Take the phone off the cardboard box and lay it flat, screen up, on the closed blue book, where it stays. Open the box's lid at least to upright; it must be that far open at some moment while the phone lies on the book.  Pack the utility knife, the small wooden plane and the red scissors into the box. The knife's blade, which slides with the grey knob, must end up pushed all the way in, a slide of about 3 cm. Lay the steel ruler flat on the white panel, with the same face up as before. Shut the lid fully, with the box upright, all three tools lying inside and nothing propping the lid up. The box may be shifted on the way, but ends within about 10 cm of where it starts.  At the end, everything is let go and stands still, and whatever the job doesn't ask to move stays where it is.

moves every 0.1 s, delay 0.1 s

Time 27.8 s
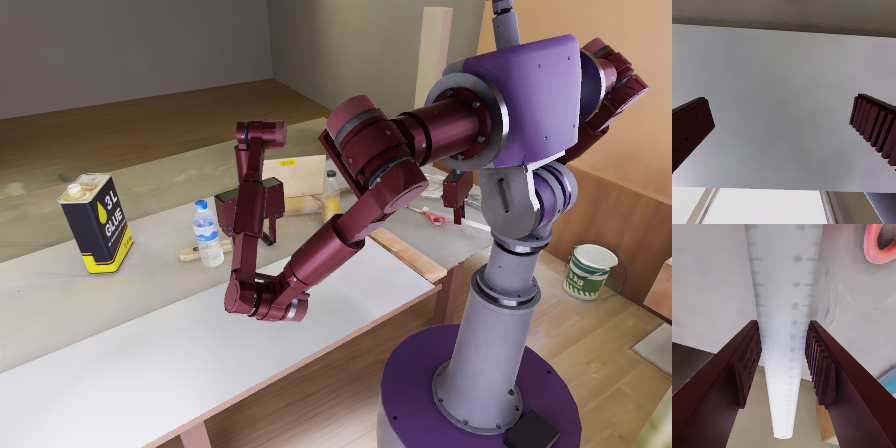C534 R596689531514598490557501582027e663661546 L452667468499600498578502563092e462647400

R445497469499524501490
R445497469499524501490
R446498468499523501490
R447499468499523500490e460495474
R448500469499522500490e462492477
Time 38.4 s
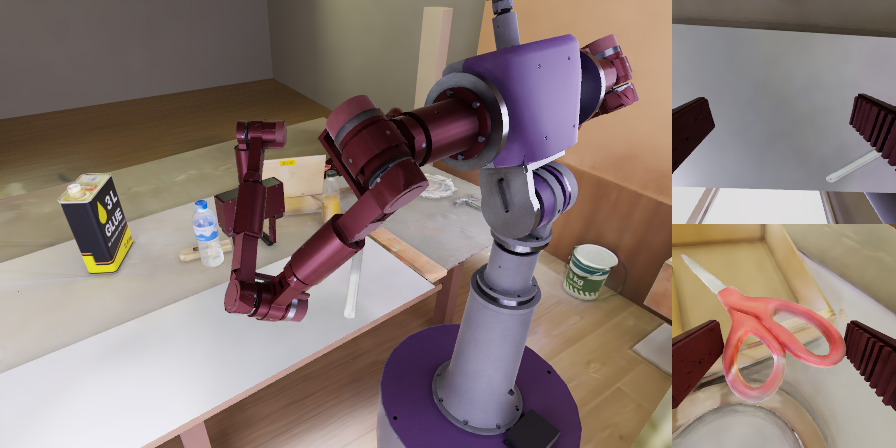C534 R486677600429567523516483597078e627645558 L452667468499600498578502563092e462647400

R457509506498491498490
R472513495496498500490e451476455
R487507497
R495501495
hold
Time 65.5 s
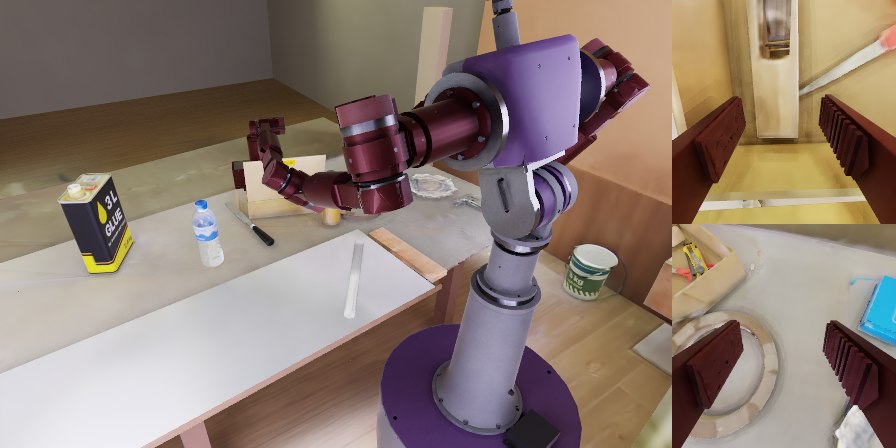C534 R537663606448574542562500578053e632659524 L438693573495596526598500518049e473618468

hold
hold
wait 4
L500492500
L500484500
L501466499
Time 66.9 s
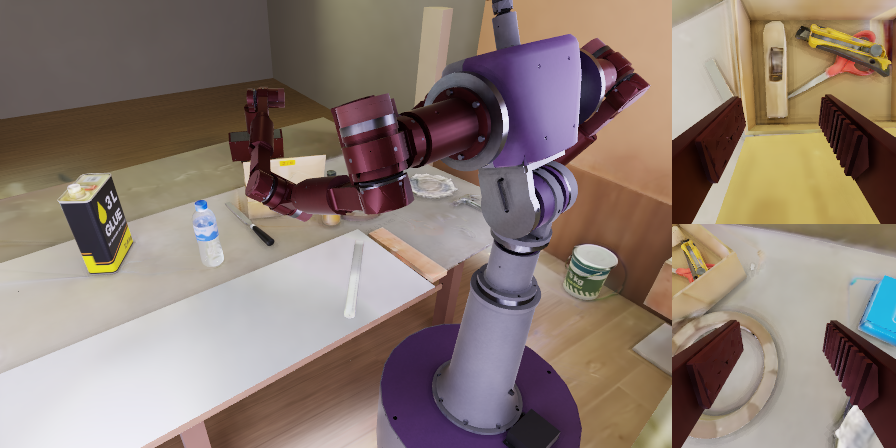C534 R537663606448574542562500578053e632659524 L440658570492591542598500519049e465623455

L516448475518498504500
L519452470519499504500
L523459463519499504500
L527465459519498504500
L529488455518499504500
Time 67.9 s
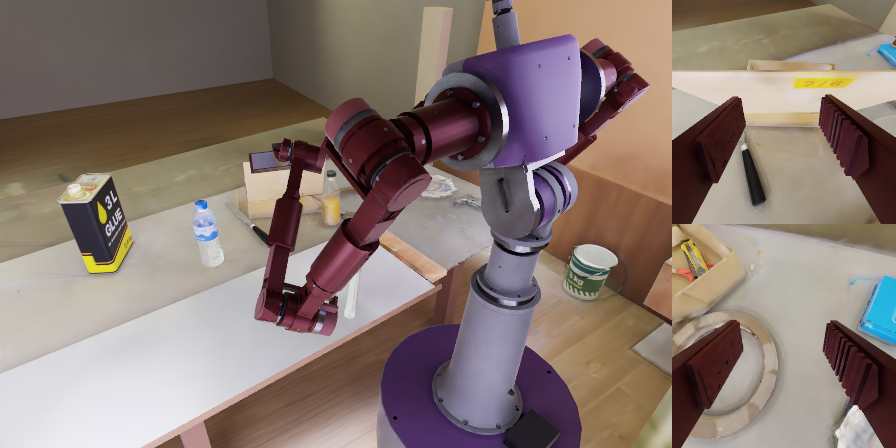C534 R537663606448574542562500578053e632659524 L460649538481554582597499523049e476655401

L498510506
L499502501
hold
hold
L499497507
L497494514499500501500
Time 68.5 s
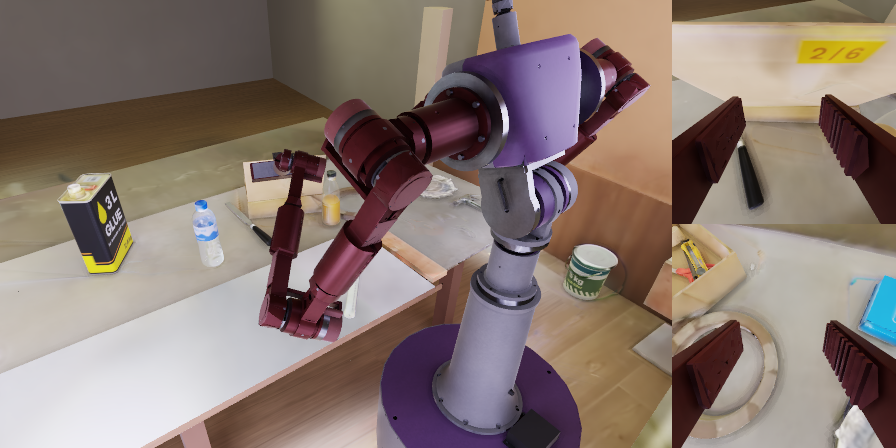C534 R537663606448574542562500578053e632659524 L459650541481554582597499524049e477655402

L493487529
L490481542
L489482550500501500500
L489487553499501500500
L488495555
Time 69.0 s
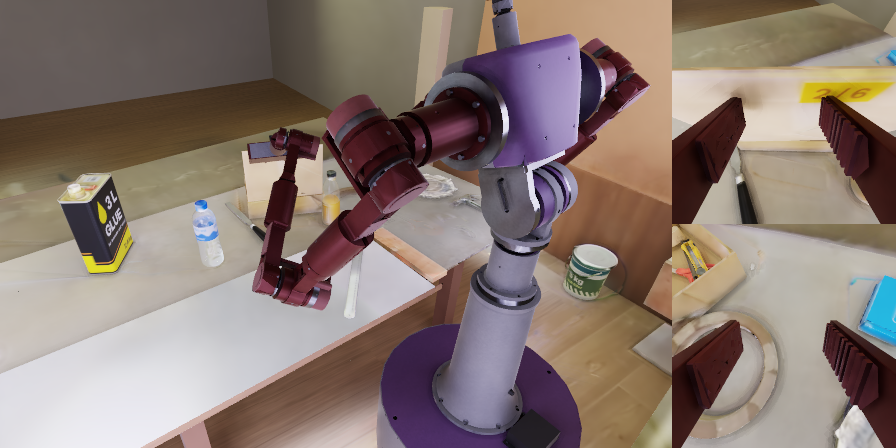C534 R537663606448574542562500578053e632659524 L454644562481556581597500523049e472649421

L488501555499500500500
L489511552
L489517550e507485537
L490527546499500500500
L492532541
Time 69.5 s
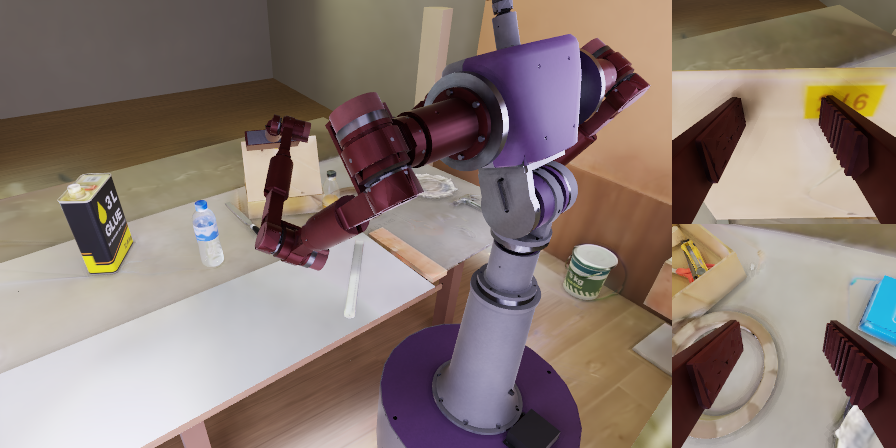C534 R537663606448574542562500578053e632659524 L447651589481556580597500523049e472641442

L493540536498500499500
L493544531
L496539522
L498538515
L499530508499500500500
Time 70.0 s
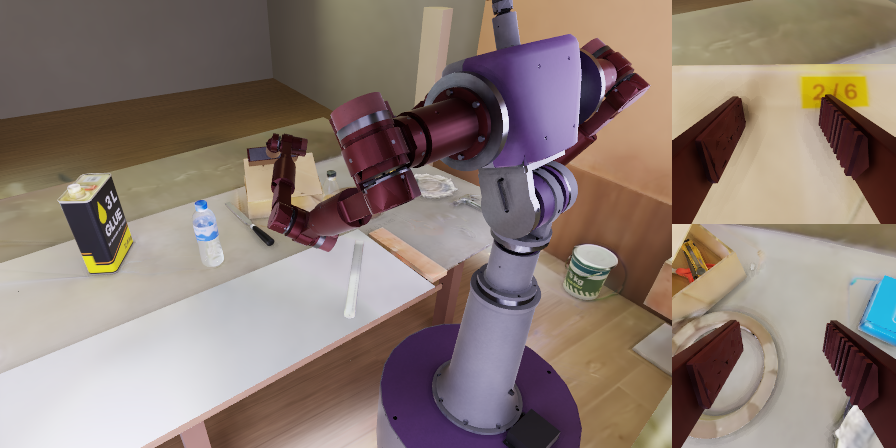C534 R537663606448574542562500578053e632659524 L444674603481558579597500523049e477637453

L500524505
L500519503
L500516501
L500514501
L501513501
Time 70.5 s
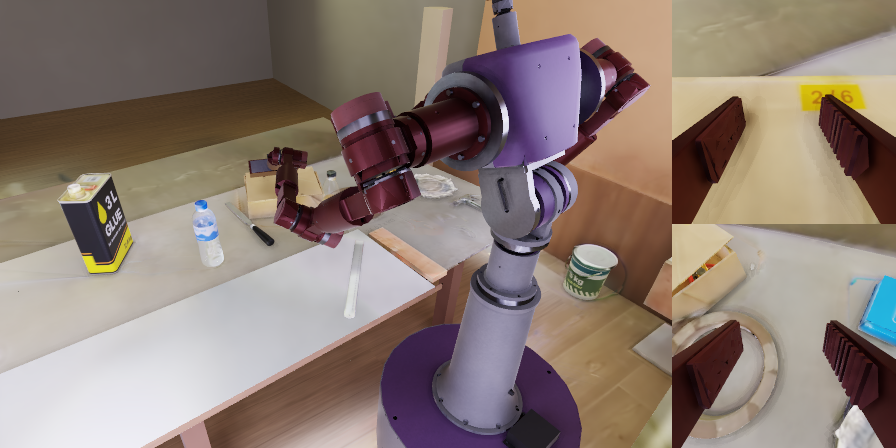C534 R537663606448574542562500578053e632659524 L443684605481559579597500523049e480636456

L501507500
Le496497500
Le495497500
hold
hold
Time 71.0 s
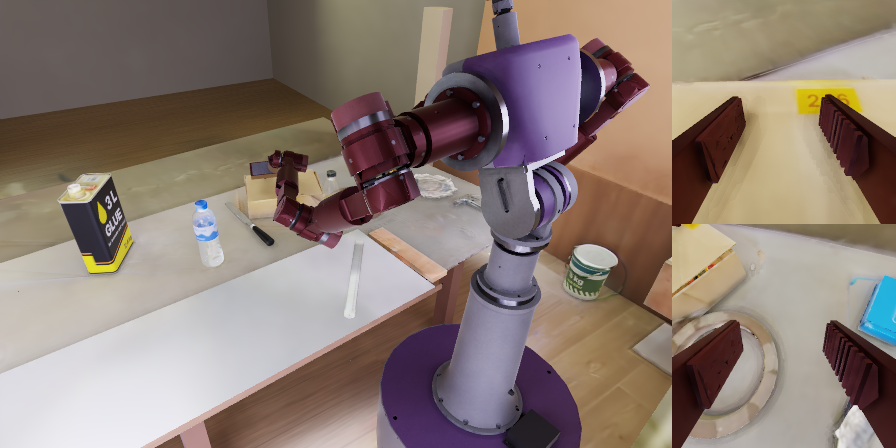C534 R537663606448574542562500578053e632659524 L444684606481558579597500523049e479636455

hold
L500493497
L501486494
L501475485
L500468477
L496473466
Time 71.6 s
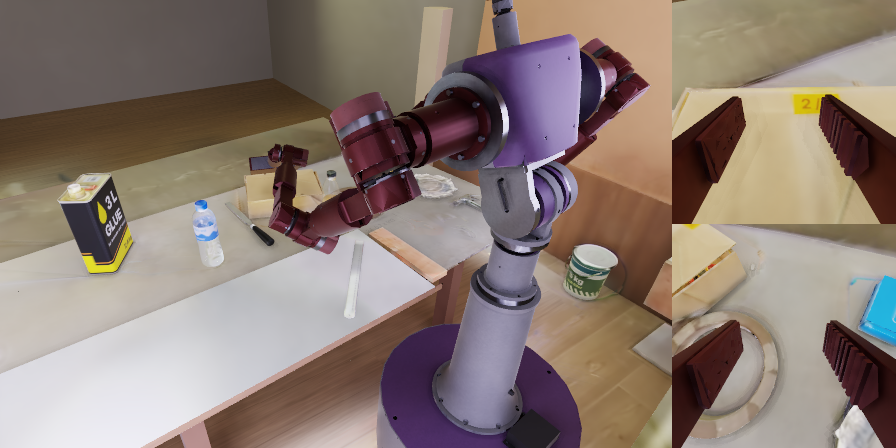C534 R537663606448574542562500578053e632659524 L445675600482558579597500523049e476638449

L494480458
L493483456
L494484458
L496489468
L497493478
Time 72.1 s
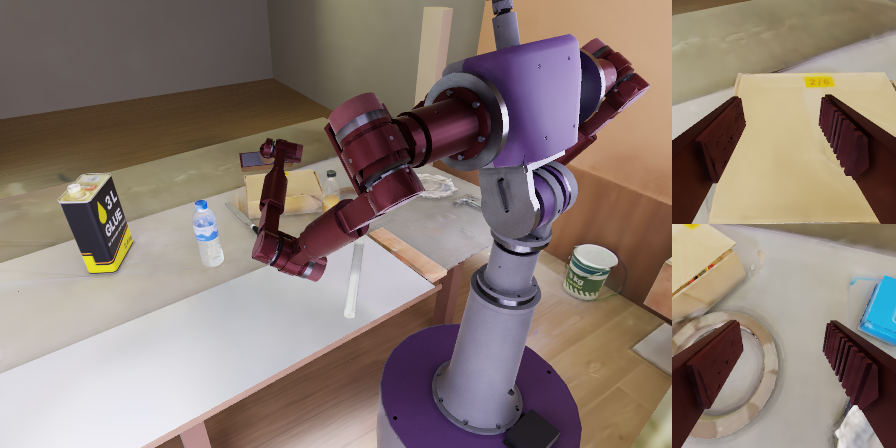C534 R537663606448574542562500578053e632659524 L442665581481558579597500523049e470644434

L498496490
hold
hold
hold
hold
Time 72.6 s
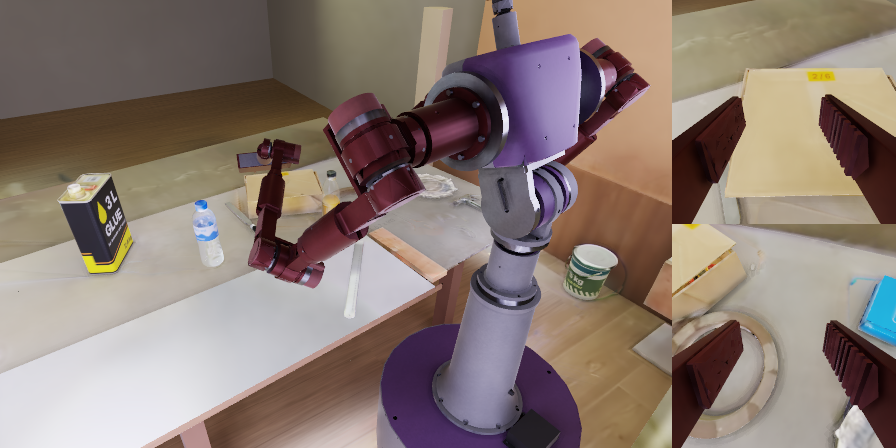C534 R537663606448574542562500578053e632659524 L442664577481558579597500523049e469645430

hold
hold
hold
hold
hold
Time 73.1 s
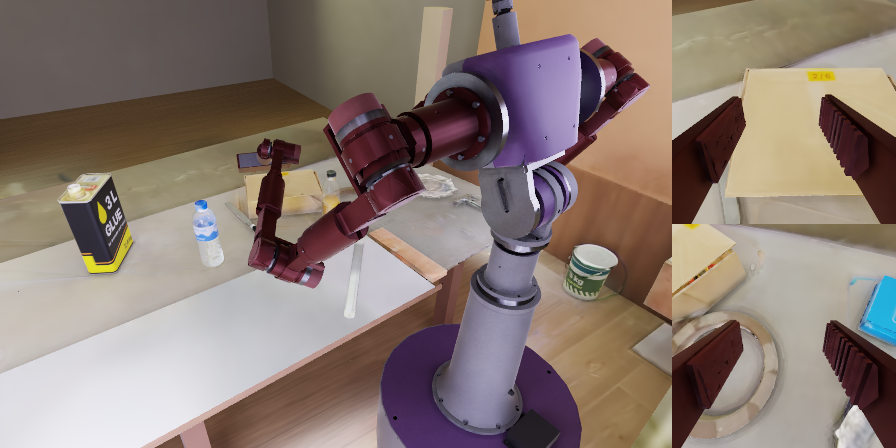C534 R537663606448574542562500578053e632659524 L442664577481558579597500523049e469645430

hold
hold
hold
hold
hold
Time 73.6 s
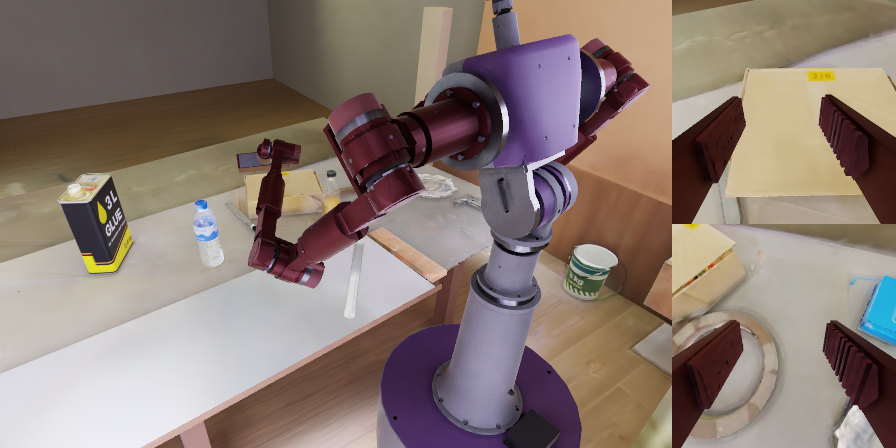C534 R537663606448574542562500578053e632659524 L442664577481558579597500523049e469645430

done
